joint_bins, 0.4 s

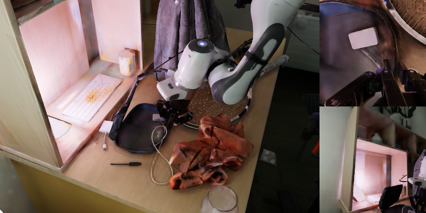R joints -10 40 4 -112 -22 165 -64, 669 -49 27, 25 -6 -97, -94 21 -26, 16. Camera 648 722 761, 5 -76 -65, -100 -7 0

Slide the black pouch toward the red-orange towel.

130 127 126 127 127 129 130 111
